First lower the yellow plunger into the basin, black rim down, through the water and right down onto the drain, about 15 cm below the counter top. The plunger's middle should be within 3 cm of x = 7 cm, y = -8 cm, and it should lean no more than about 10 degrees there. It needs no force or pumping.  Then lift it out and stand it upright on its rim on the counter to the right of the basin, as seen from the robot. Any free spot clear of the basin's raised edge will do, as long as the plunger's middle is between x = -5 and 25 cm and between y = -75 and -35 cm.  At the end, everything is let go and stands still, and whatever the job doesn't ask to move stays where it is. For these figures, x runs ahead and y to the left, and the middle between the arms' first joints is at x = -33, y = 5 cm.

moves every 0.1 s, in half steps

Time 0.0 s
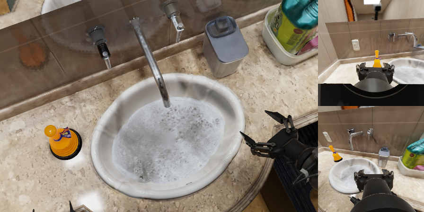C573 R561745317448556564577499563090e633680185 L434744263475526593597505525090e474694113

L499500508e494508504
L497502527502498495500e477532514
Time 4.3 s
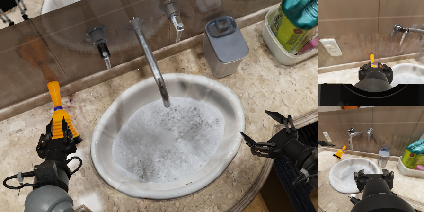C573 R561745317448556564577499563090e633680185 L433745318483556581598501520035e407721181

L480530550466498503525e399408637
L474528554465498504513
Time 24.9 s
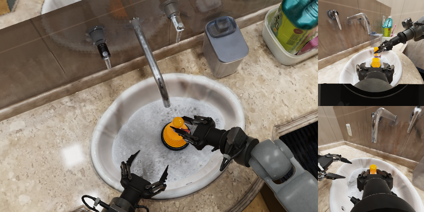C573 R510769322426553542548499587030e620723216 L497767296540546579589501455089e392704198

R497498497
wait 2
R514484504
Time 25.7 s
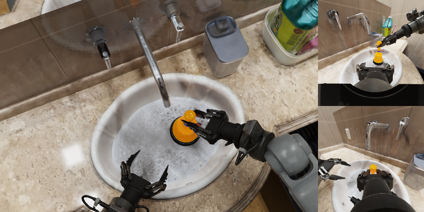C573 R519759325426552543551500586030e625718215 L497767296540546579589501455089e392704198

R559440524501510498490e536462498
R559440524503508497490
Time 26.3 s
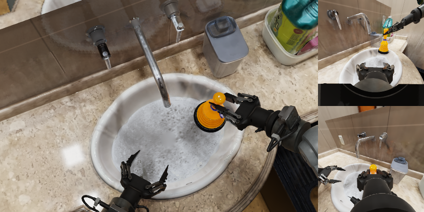C573 R537742332431552551559500581030e632709212 L497767296540546579589501455089e392704198

R572482525502508496490
R555494520499506497490
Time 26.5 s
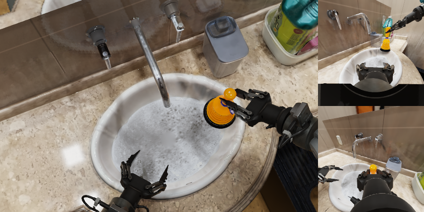C573 R543740334433552552561499579030e634705212 L497767296540546579589501455089e392704198

R554498521498508499490e521468498
R563502525500508500490e524460495
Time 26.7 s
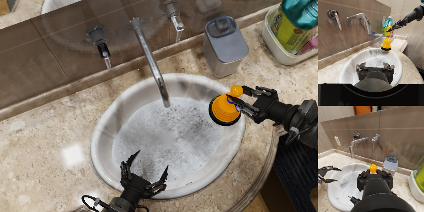C573 R548739337434552554563500578030e636703211 L497767296540546579589501455089e392704198

R557508520499506497490
R556506518499508497490
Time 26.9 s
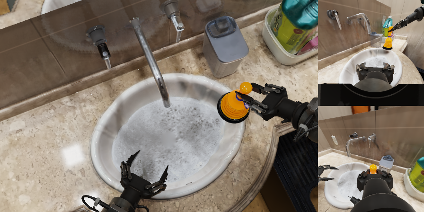C573 R554740338435553555565499576030e637700211 L497767296540546579589501455089e392704198

R564502524500508500490
R556502522500508500490e516468498
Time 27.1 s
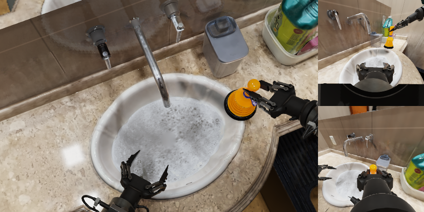C573 R560740341437552557567500575030e638699210 L497767296540546579589501455089e392704198

R558504523500510500490e520462500
R563506521499508497490
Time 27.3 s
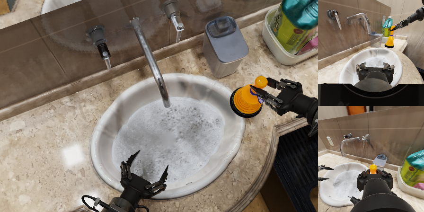C573 R565740343438552559569500573030e639696210 L497767296540546579589501455089e392704198

R556506518499506497490
R554502521500506500490
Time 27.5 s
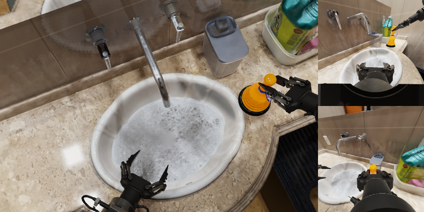C573 R570740345440553560570500571030e640695210 L497767296540546579589501455089e392704198

R561504525500508500490
R547504518501506498490e512478503
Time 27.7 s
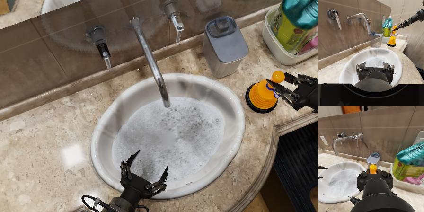C573 R576741347441552561572499569030e640694210 L497767296540546579589501455089e392704198

R532512512e513476506
R533524510498502499490
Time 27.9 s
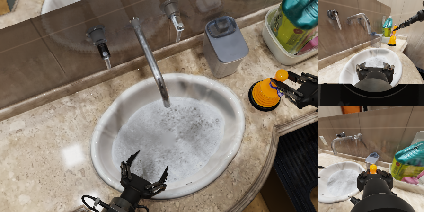C573 R578742348441552562572499569030e641692211 L497767296540546579589501455089e392704198

R526520509
R511522505
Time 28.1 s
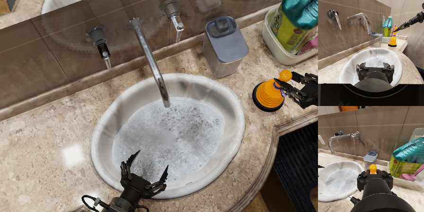C573 R581744349442553562573500568030e641692211 L497767296540546579589501455089e392704198

R505524504
R508528501
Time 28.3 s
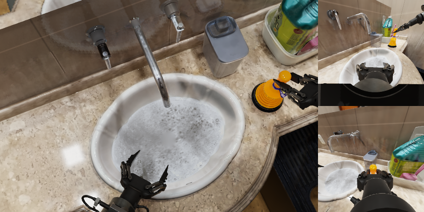C573 R581746349442553562573500569030e641692212 L497767296540546579589501455089e392704198

R507518503
R504514502
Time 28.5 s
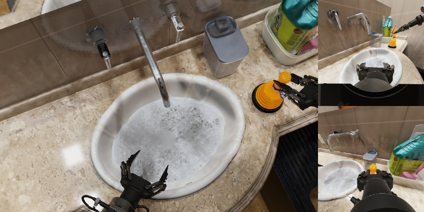C573 R582748349442553562573500568030e641692212 L497767296540546579589501455089e392704198

R501514503
R501516503
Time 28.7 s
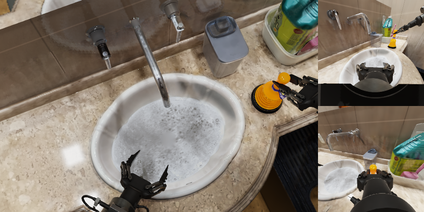C573 R581749349442553562573500569030e641693212 L497767296540546579589501455089e392704198

R503516503
R504514502
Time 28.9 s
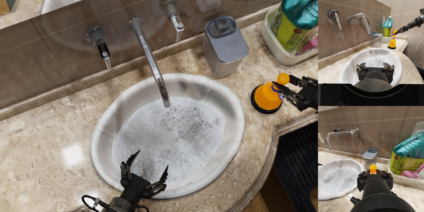C573 R581751349442553562573500569030e641693212 L497767296540546579589501455089e392704198

R504512502
R503506503
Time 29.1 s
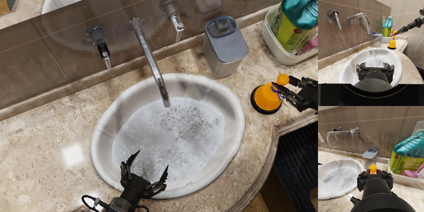C573 R581752349442553562573500569030e641693212 L497767296540546579589501455089e392704198

R503502503
hold
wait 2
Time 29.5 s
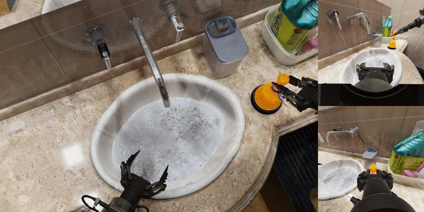C573 R582752349442553562573500569030e641693213 L497767296540546579589501455089e392704198

hold
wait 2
R501500498500500500540
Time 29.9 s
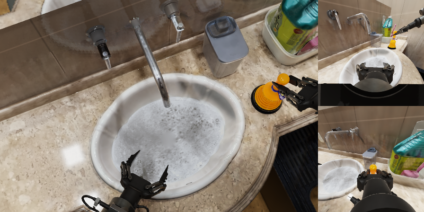C573 R582752349442553562573500569032e641693213 L497767296540546579589501455089e392704198

R501500498500500500540
R513484486500500500540
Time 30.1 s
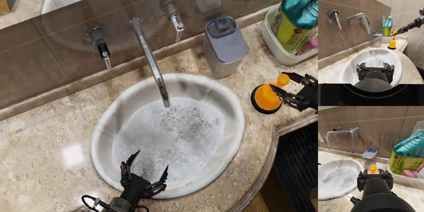C573 R582751349442553562573499569060e641693212 L497767296540546579589501455089e392704198

R522470475500500500536
R537454460500502500522
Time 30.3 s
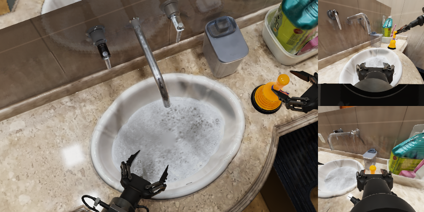C573 R584747346442553562572499569082e641691208 L497767296540546579589501455089e392704198

R547442448500502500512
R543452456
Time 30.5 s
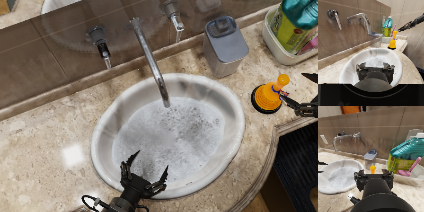C573 R589741341442552562573499569089e640689203 L497767296540546579589501455089e392704198

R534466467
R517484481
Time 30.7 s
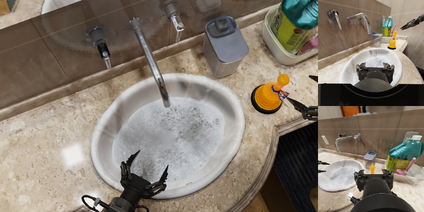C573 R591738339442552563573499569089e639687200 L497767296540546579589501455089e392704198

R508496492
R500500496
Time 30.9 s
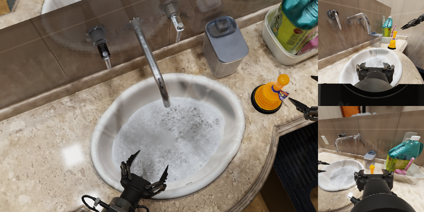C573 R592738339442553563573499568089e639687199 L497767296540546579589501455089e392704198

hold
hold
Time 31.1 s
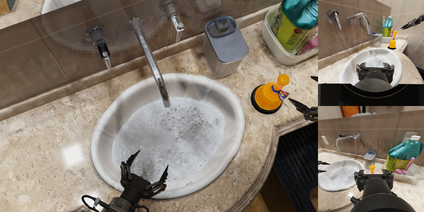C573 R592738338442553563573499568089e639687199 L497767296540546579589501455089e392704198

hold
hold
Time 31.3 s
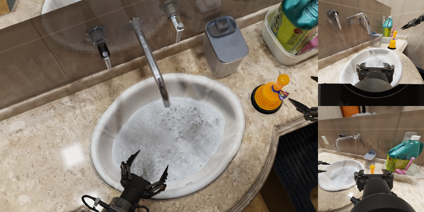C573 R592738338442553563573499568089e639687199 L497767296540546579589501455089e392704198

hold
hold
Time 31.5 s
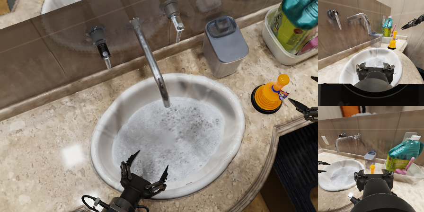C573 R592738338442553563573499568089e639687199 L497767296540546579589501455089e392704198

hold
hold
